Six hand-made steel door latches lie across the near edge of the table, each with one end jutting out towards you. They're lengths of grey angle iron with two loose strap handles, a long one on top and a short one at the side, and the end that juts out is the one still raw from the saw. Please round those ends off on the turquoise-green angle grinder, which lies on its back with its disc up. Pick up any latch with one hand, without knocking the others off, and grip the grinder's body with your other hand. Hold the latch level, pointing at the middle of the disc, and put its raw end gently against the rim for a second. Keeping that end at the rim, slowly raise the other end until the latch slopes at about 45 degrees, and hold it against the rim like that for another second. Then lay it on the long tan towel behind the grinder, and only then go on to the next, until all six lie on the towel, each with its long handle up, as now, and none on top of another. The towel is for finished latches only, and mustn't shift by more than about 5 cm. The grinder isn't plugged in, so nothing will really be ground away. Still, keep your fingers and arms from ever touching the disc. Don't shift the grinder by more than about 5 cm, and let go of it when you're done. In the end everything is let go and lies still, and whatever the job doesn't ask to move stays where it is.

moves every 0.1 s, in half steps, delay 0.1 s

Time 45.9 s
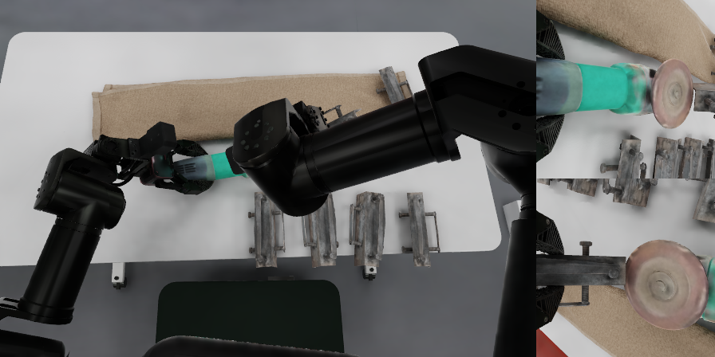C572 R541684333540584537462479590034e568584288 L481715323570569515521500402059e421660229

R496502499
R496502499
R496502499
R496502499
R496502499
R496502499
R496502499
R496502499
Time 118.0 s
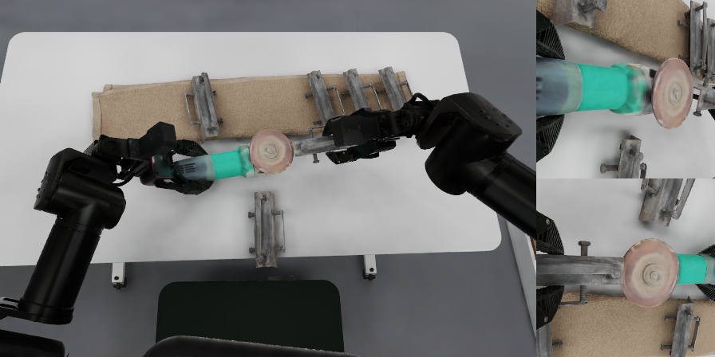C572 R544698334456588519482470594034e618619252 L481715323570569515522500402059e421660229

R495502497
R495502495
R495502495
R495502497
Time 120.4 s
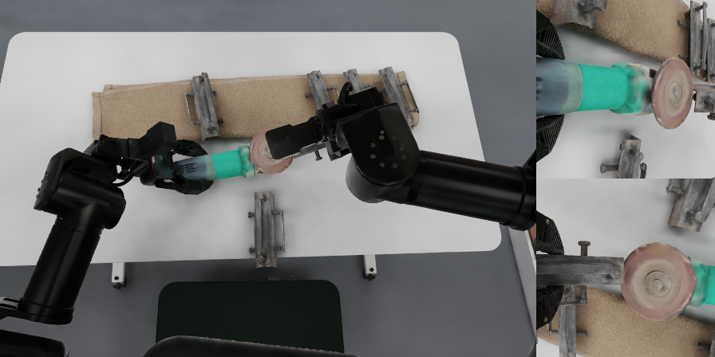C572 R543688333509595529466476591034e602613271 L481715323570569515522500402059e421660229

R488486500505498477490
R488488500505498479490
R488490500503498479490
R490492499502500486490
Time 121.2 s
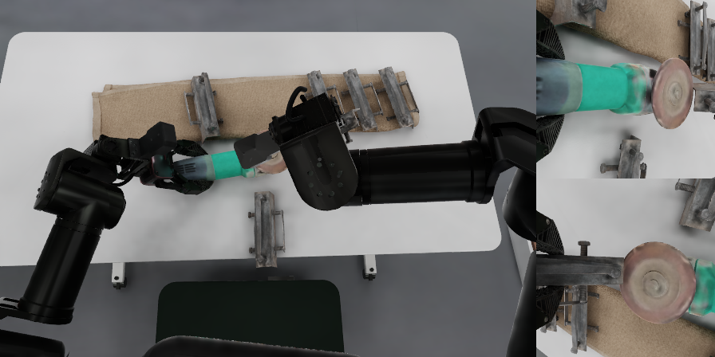C572 R540684333527591533461479590034e590608280 L481715323570569515522500402059e421660229

hold
R500504498
R500504498
hold
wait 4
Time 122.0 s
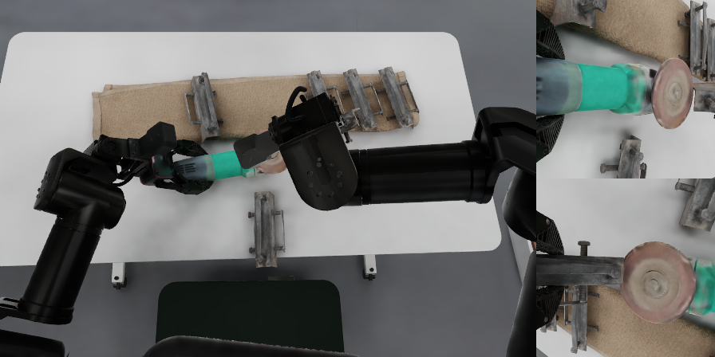C572 R540684333527591533461479590034e590608280 L481715323570569515522500402059e421660229

hold
hold
hold
hold
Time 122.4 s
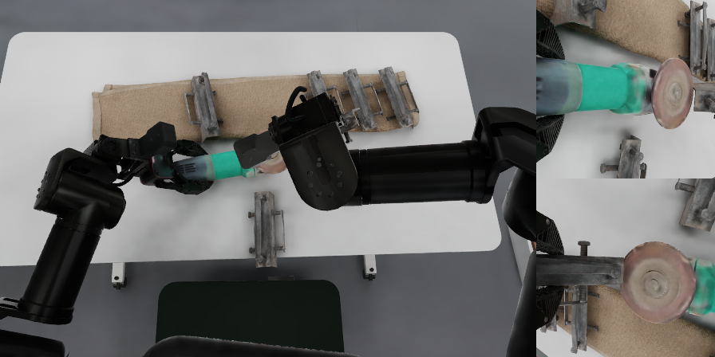C572 R540684333527591533461479590034e590608280 L481715323570569515522500402059e421660229

hold
hold
hold
hold
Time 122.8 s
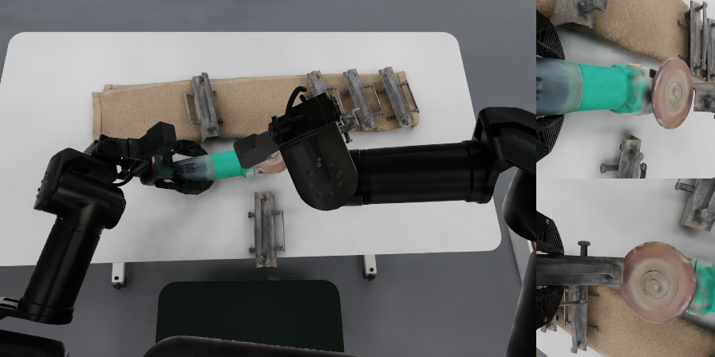C572 R540684333527591533461479590034e590608280 L481715323570569515522500402059e421660229

R508494499498502502490
R516486502498506502490
R518482514497516510490
R520478527496524517490
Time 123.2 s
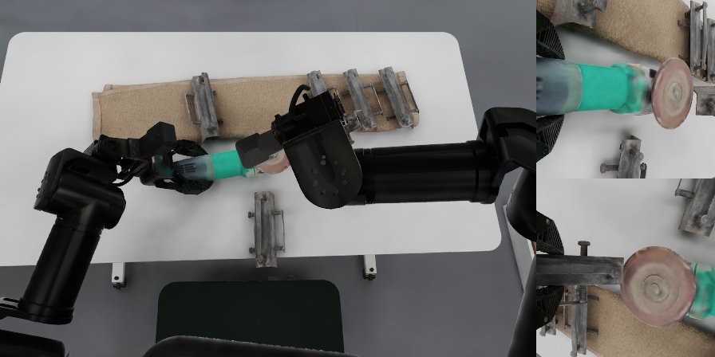C572 R541683332525592529465481592034e591607280 L481715323570569515522500402059e421660229

R513486536497530521490e509502495
R505498538497532525490e500510498
R497502539498532527490
R497504539498532527490
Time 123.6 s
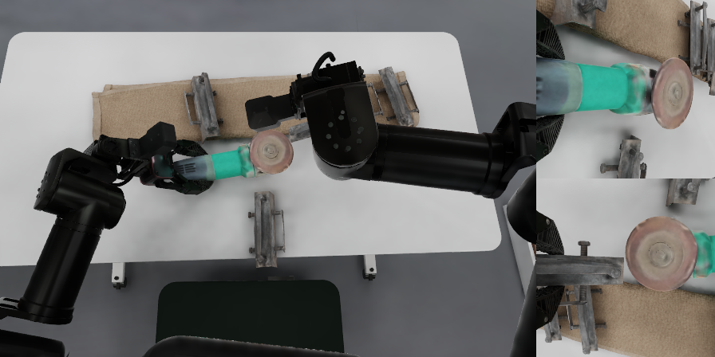C572 R541682340513597522490479597034e592610278 L481715323570569515522500402059e421660229

R495508539500532526490
R495510537500532526490
R495510535502532526490
R495510537504534526490
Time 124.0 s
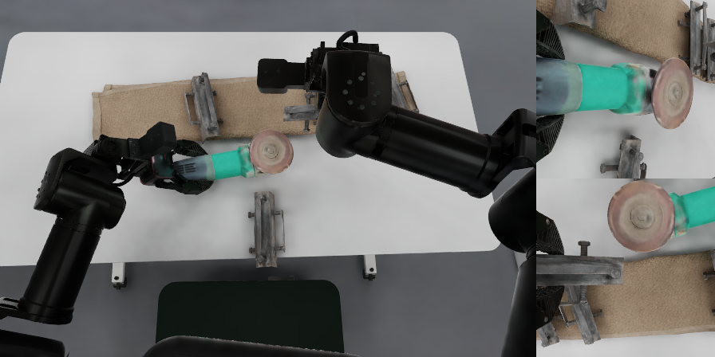C572 R538683347499598522514479597034e590617277 L481715323570569515522500402059e421660229

R493512535504532526490
R493512535504532526490
R495514533506532525490
R492514531507534523490e473560480
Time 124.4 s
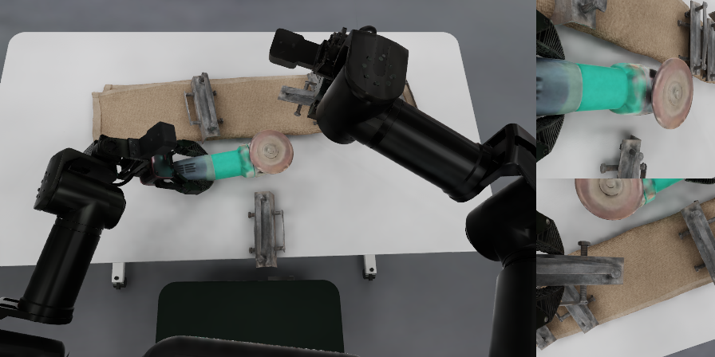C572 R536684354488595527535478591034e587624275 L481715323570569515522500402059e421660229

R492518527509534521490e464562477
R488524526509534521490
R489528524509536519490
R489528522508536515490
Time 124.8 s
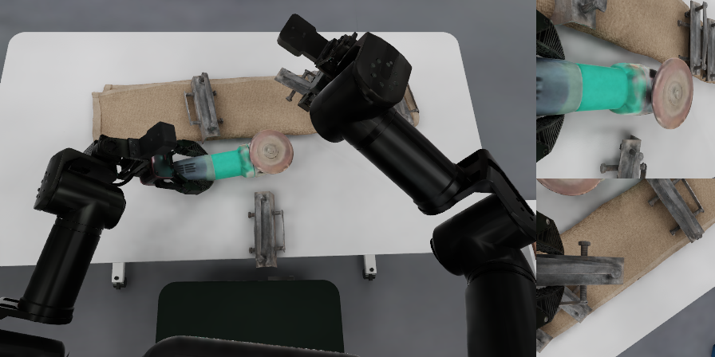C572 R533686361482591539558478578034e578635271 L481715323570569515522500402059e421660229

R482532517508536513490
R482534517508538511490
R479538511505538509490
R477540509503538508490
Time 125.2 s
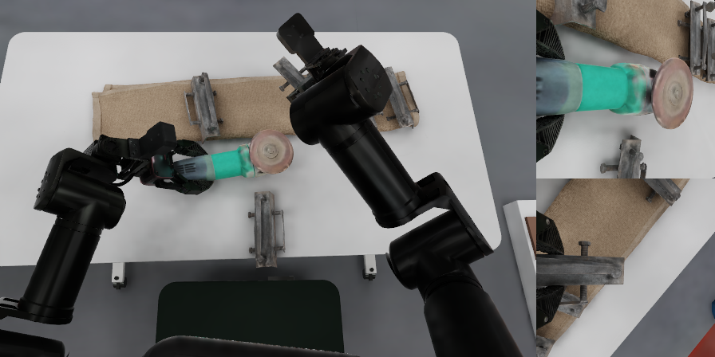C572 R530691365488586550578477559034e565643267 L481715323570569515522500402059e421660229

R475544508501538506490
R475548506501540506490
R481552507499538504490
R488552512498538500490
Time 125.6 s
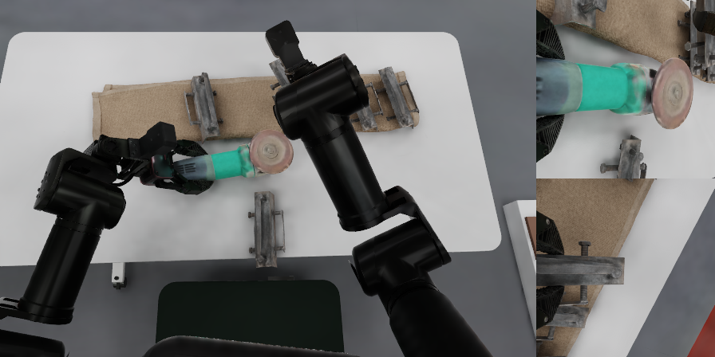C572 R525699367497585553589478540034e555644267 L481715323570569515522500402059e421660229

R487548510496536501490e506468531
R495544505492528499490e503464532
R506538501490518497490
R512528502492508497490
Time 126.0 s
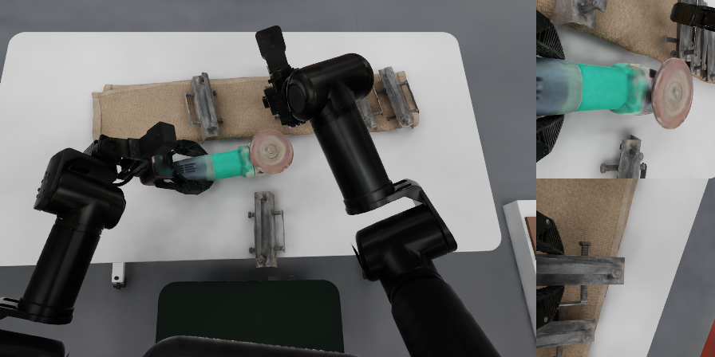C572 R523708369505587550595480525034e555639271 L481715323570569515522500402059e421660229

R507520505493504497490
R507518503493502497490
R508514503495502497490
R507512503495502497490
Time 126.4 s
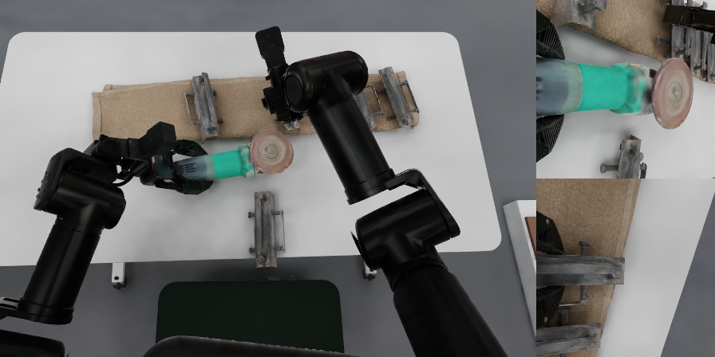C572 R522711369507588546595480524034e554634275 L481715323570569515522500402059e421660229

R508516501495502497490
R510510503
R510508501
R508506499e503490506
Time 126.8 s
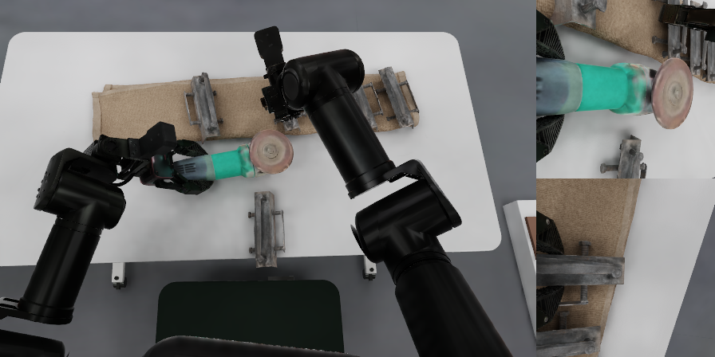C572 R522713370507589545595480524034e553632276 L481715323570569515522500402059e421660229

R508504497
R512504498
R512504498
R506504497
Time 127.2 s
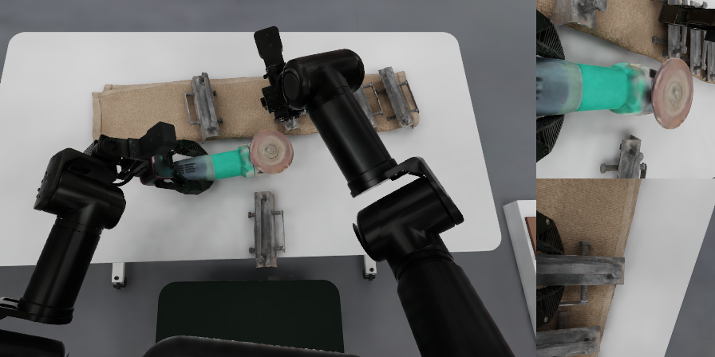C572 R523713370508589545595480524034e554631277 L481715323570569515522500402059e421660229

R506504497
R504504497
R504502499
hold
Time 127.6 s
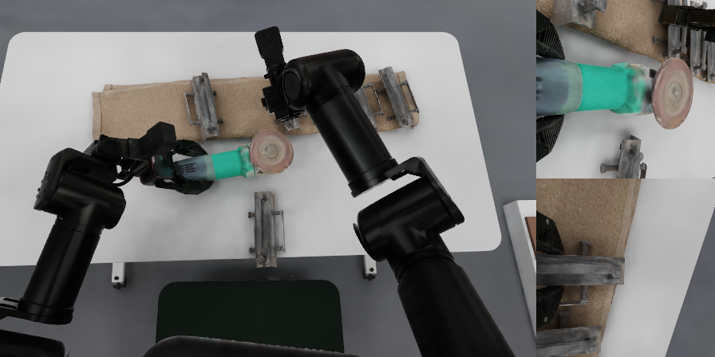C572 R523713370508589545595479524034e554631277 L481715323570569515522500402059e421660229

hold
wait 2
R500502498500502500514
R500502498500502500511
R498502498498500500510
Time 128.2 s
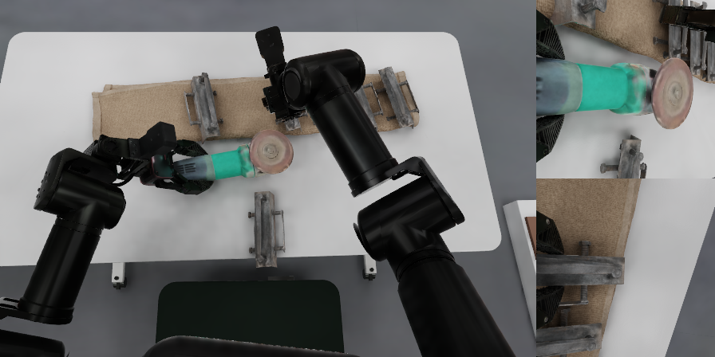C572 R524714369509589544595479523042e554631277 L481715323570569515522500402059e421660229

hold
R498496502
hold
hold
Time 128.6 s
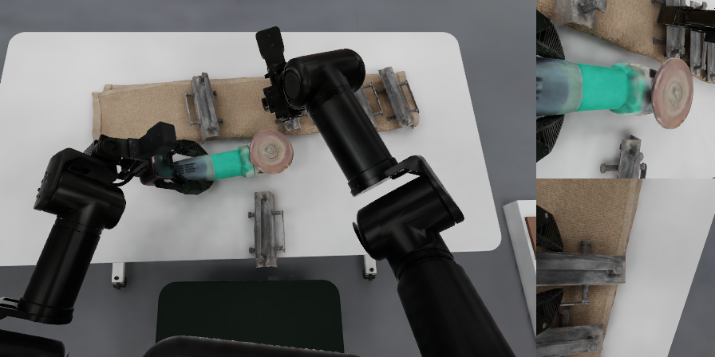C572 R524713370509589544595479524044e554631277 L481715323570569515522500402059e421660229

R495482497504498501500
R493466491508498503500
R490448483513494506500
R490438475515490506500
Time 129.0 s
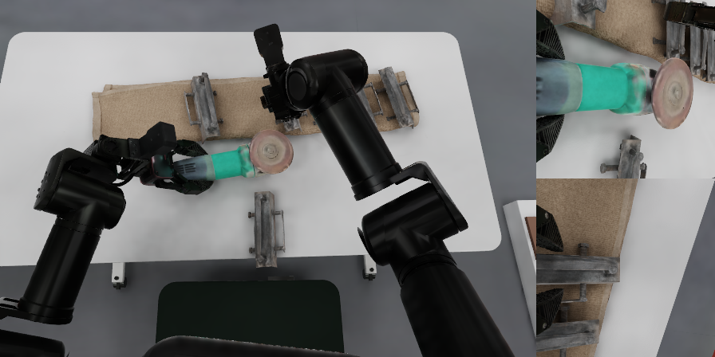C572 R522706368506587549595479525044e559635274 L481715323570569515522500402059e421660229

R490438469511478508500e578522479
R488446461505466509500e592498491
R505454467505464503500
R498456470503462506500
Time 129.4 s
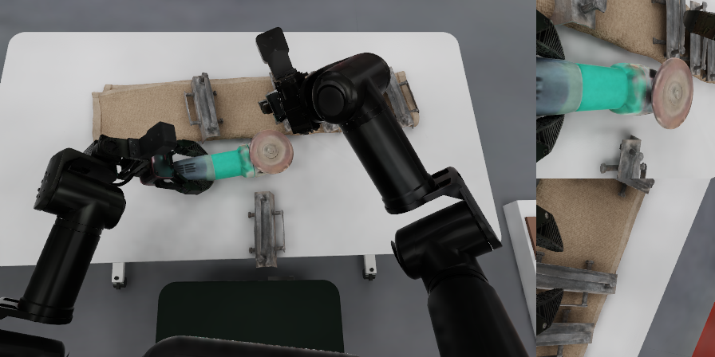C572 R519695361490584553589483543044e573637271 L481715323570569515522500402059e421660229

R498466470499462504500
R502466473498462502500e577442513
R502468473498464502500e573434514
R507470475498464500500
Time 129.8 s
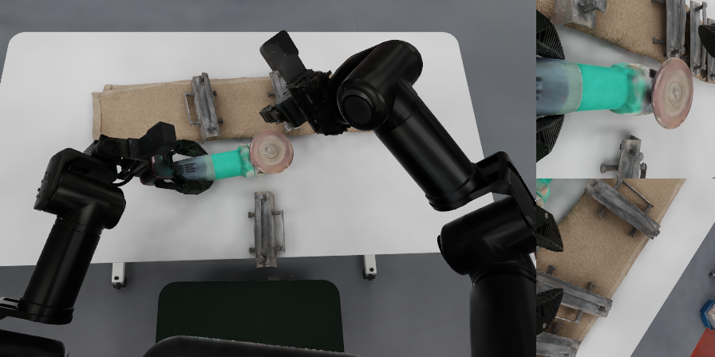C572 R516689354472584546574489566044e587629272 L481715323570569515522500402059e421660229

R504474473496462499500
R503476475496462499500
R501478476496464499500
R502482473493464497500
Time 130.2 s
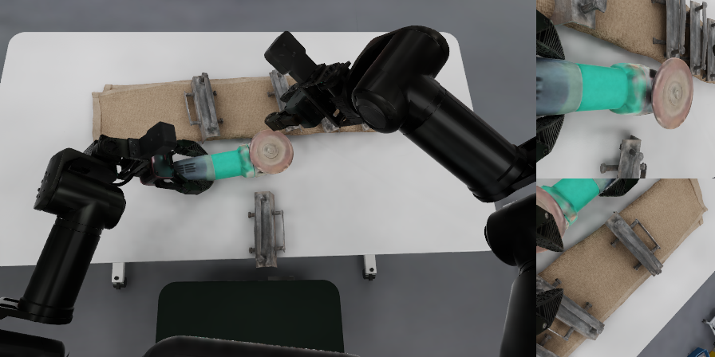C572 R515685347460586532553493585044e595618274 L481715323570569515522500402059e421660229

R500486474493464495500
R501488476495464495500
R498494474493462493500
R500496474493464491500
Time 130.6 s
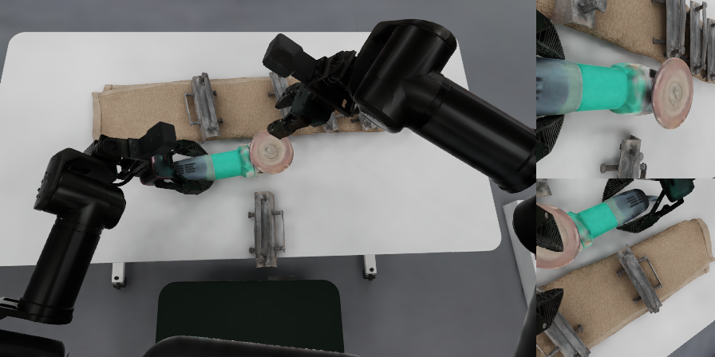C572 R514683340455588514527498596044e597609276 L481715323570569515522500402059e421660229

R501498476495464491500
R498498474495464491500
R500500474495464491500
R496498474495464491500
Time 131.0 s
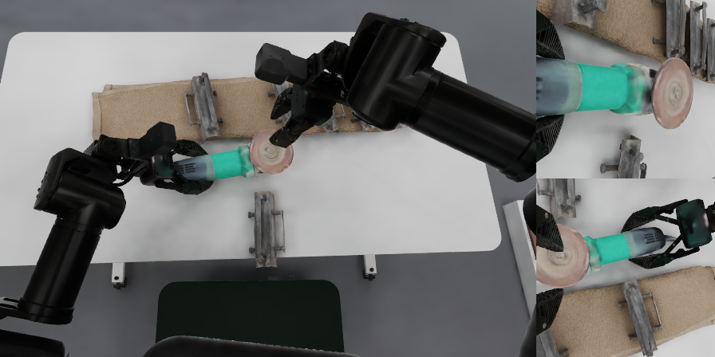C572 R513683332460591497498503600044e595603279 L481715323570569515522500402059e421660229

R498500474494464489500
R496498474496464488500
R496498474498464488500e479494511
R496498474498464488500e479498511
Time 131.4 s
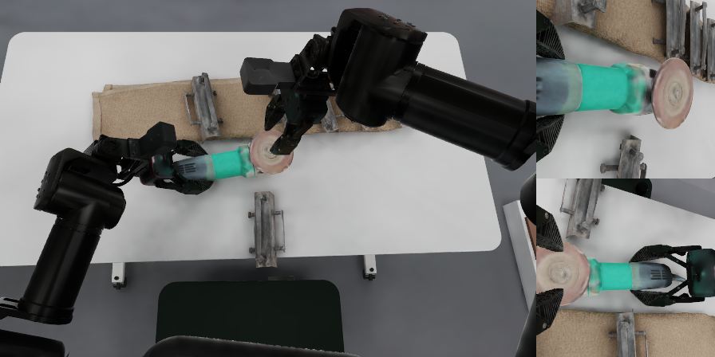C572 R512682327469594486475506597044e591600281 L481715323570569515522500402059e421660229

R494502471497464490500
R496502472497464490500
R496502474499464490500
R496502474499464490500
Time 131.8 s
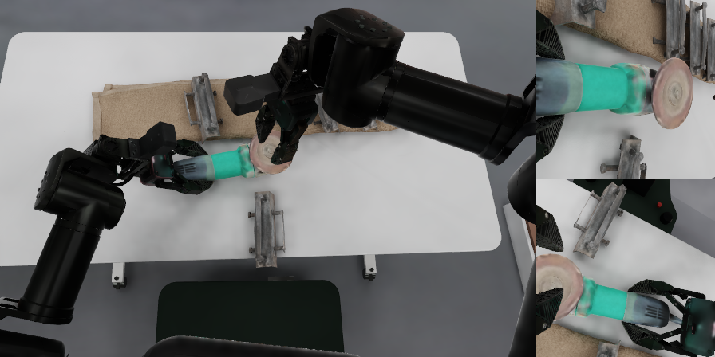C572 R511683321480595477451511586044e587599283 L481715323570569515522500402059e421660229

R496506470497462490500
R496508472497462492500
R496512472497462494500
R498514472495464495500
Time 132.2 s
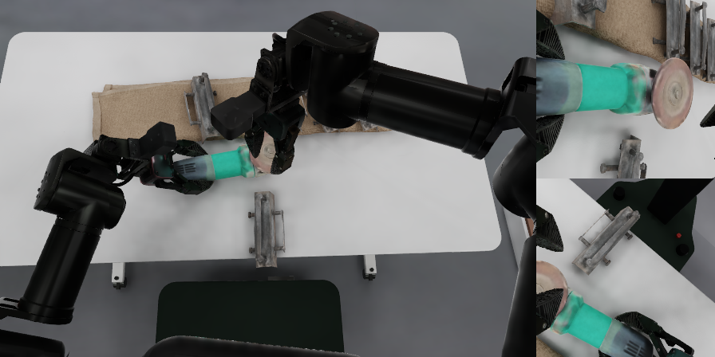C572 R510685314493595470427516566044e581600285 L481715323570569515522500402059e421660229

R498516470493464497500e475520506
R496520468492462497500e470524504
R493526467490464497500
R493526467488464498500
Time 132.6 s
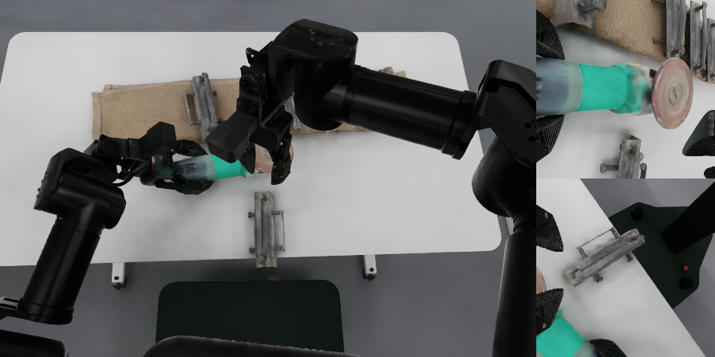C572 R508688307504593464412520543044e575603286 L481715323570569515522500402059e421660229

R497528466487464496500
R496530468487466496500
R494528471487468496500
R496526474489472495500
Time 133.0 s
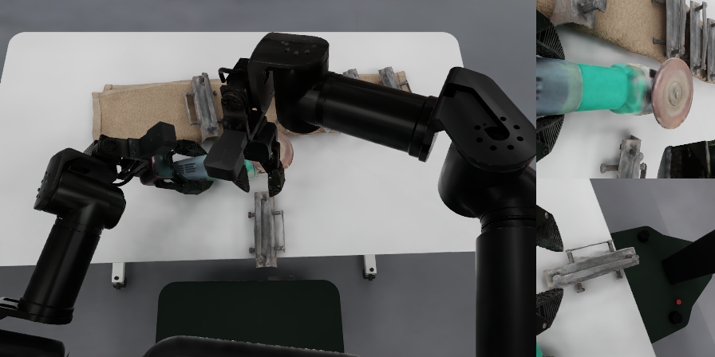C572 R508693301516589458405525518044e566607286 L481715323570569515522500402059e421660229

R497520478493478497500
R498512488495488497500e476494503
R501510492497490496500e476490503
R501506496499488496500
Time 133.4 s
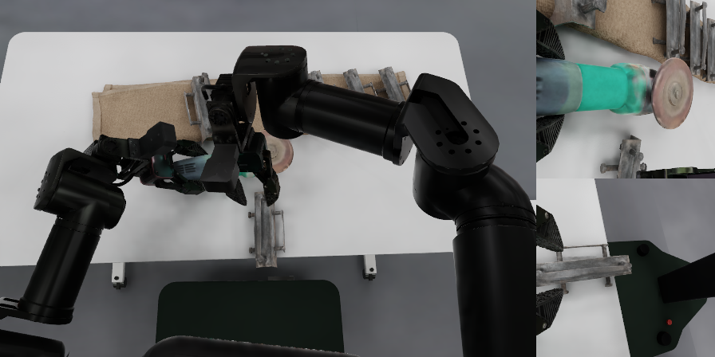C572 R507696298522588457404527507044e560609286 L481715323570569515522500402059e421660229

R499508492497488496500
R501510490495488497500
R500512488495488497500
R499510490496490499500
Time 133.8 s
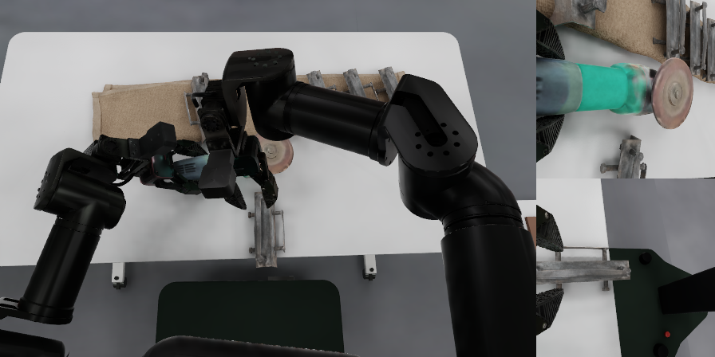C572 R507697296526587457404529499044e557609286 L481715323570569515522500402059e421660229

R499506494
R502502498e492492501
R504500499e494488503
R505498505
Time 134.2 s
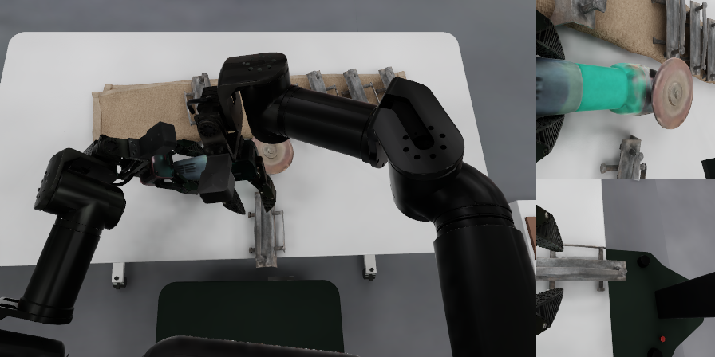C572 R507698295527586457404529497044e555610286 L481715323570569515522500402059e421660229

R503500504
hold
hold
hold
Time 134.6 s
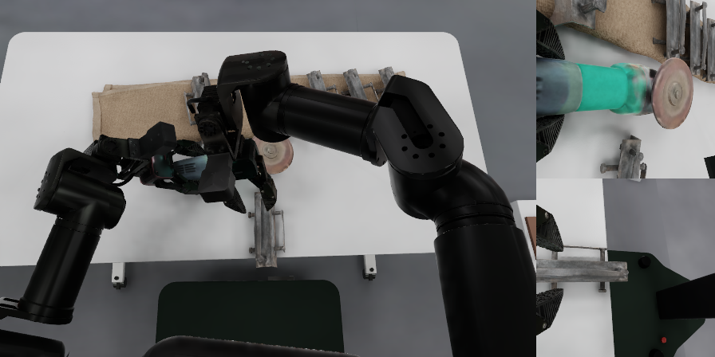C572 R507698295527586457404529497044e555610286 L481715323570569515522500402059e421660229

R503512493
R508524487
R513540478
R517546475
R511532480
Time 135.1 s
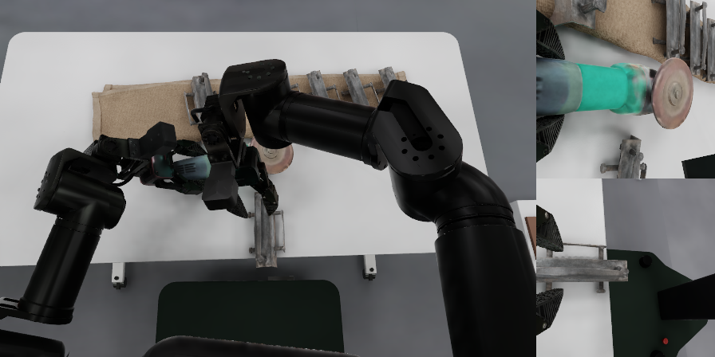C572 R508704292527586457404529497044e556611286 L481715323570569515522500402059e421660229

R510526484
R508528485
R512530482
R508520487
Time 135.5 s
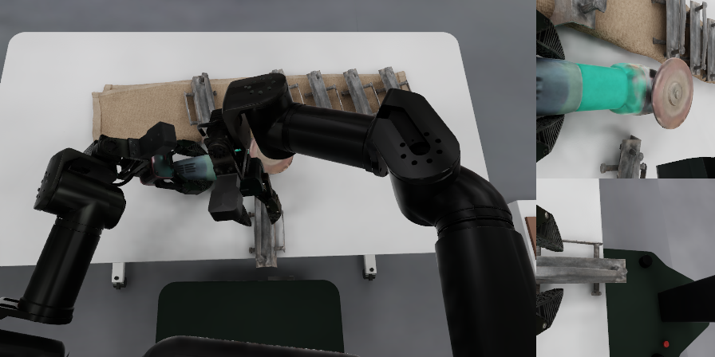C572 R510710289528586457404529497044e557614285 L481715323570569515522500402059e421660229

R507514491
R505514491
R507516491
R507516491
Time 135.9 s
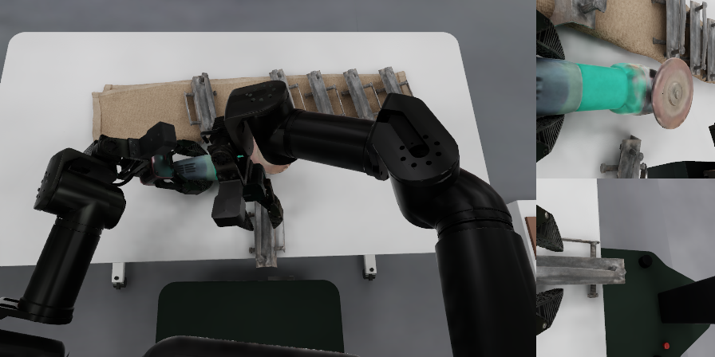C572 R511712288528586457404529497044e558615285 L481715323570569515522500402059e421660229

R505514491
R505514489
R503510492e507516495
R503506495500502498460e507514495
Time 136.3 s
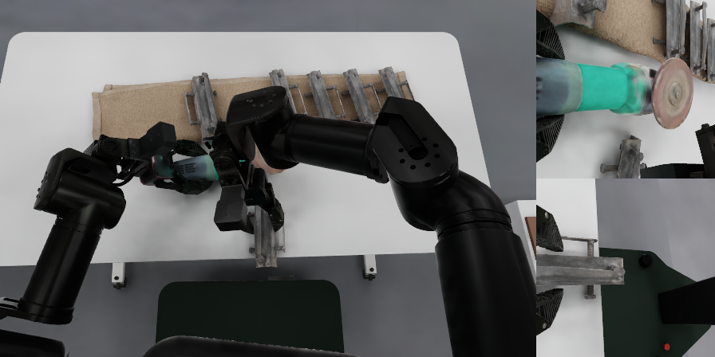C572 R512714287528586457405530497040e558616284 L481715323570569515522500402059e421660229

R499502496498502500460
R500502498500500500464
R500502498500500500466
R500500498500500500466
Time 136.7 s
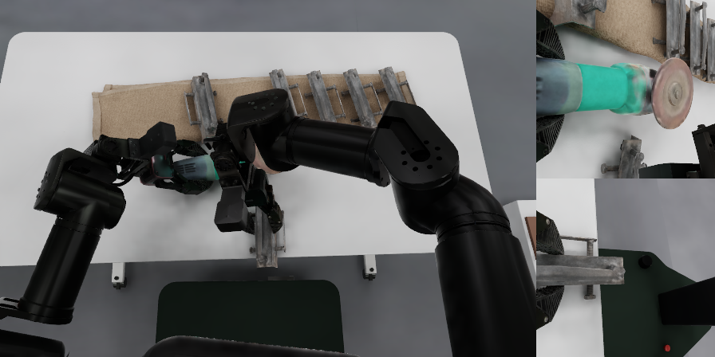C572 R512715287528586457405530497034e559617284 L481715323570569515522500402059e421660229

R500500498500500500466
hold
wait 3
R500484500
R500468500
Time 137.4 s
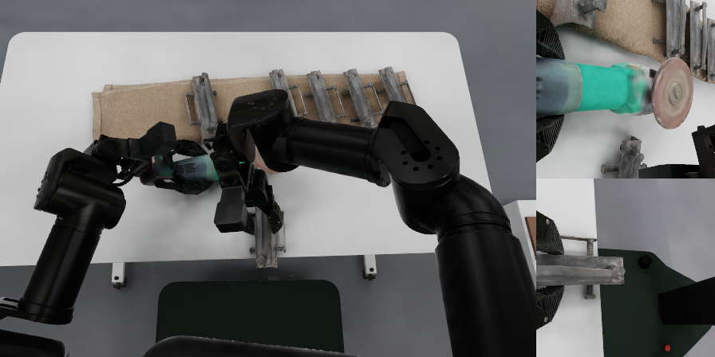C572 R512713286528586457405530497034e561616284 L481715323570569515522500402059e421660229

R511444507500506500490
R522432513500514502490
R544442522502526502490
R560458526502534500490
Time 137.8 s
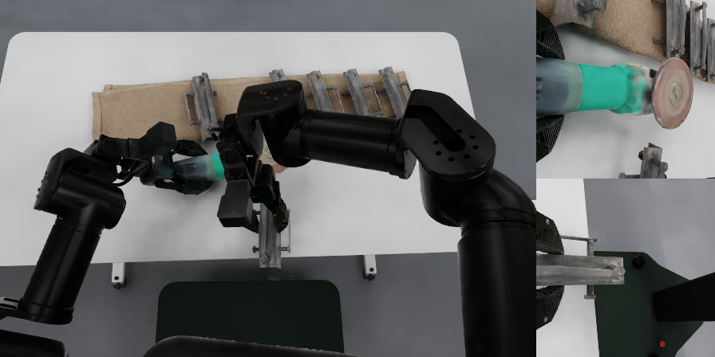C572 R516704287523586454405529506034e568611285 L481715323570569515522500402059e421660229

R543476518502522500490
R541482518502522500490
R549482517500530502490
R566482527500538500490
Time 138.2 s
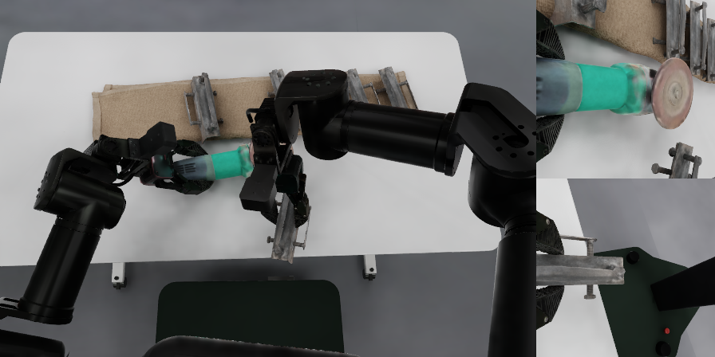C572 R528700290513586450409530528034e584606283 L481715323570569515522500402059e421660229

R564482527500538500490
R557482530502538502490
R554484537502538500490
R548486542502538500490
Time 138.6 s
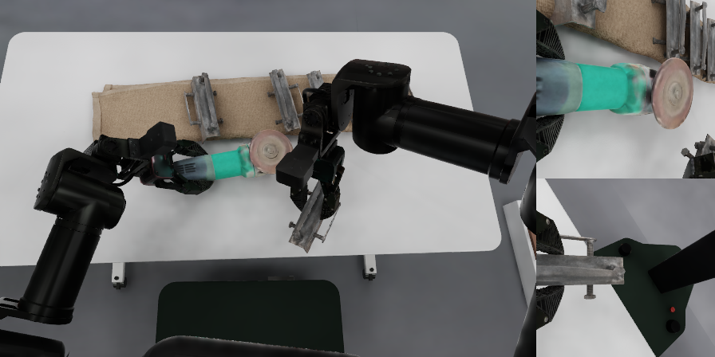C572 R540698296499586449419530551034e596604278 L481715323570569515522500402059e421660229

R543488546502538500490
R540488551502540500490
R534488556500540502490
R529490561500538502490
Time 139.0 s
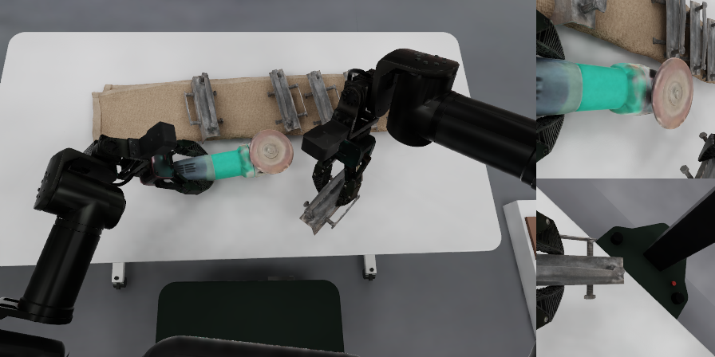C572 R547697305485586451436530571034e601603275 L481715323570569515522500402059e421660229

R525494565502538500490
R519496566502538500490
R516496568500538500490
R512498567500538500490
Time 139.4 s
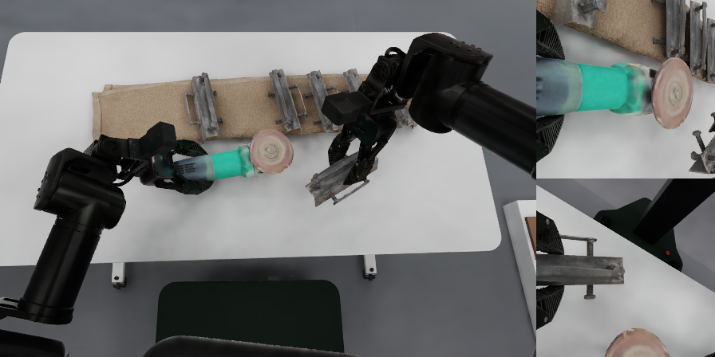C572 R552697318473586457458530586034e601604275 L481715323570569515522500402059e421660229

R507498562500534502490
R504496540502522502490
R499498535502520500490
R495496533500522502490
